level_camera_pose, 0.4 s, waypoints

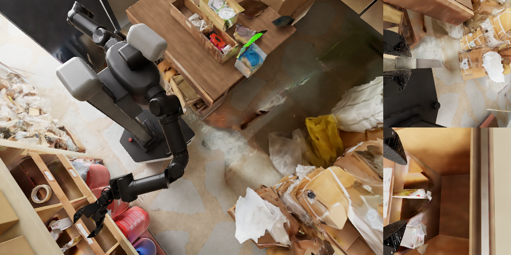R -553 1100 -269, -64 26 -72, -75 -1 66, 92. L -292 1380 692, 57 60 -56, -79 22 -57, 21. Camera 2208, 0 97 23, 100 0 0
R362775183436526428425499566092 L427845423557560444421522443021

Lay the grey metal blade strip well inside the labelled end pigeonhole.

R362775183436525428425499566092 L392845404515560421401504484015
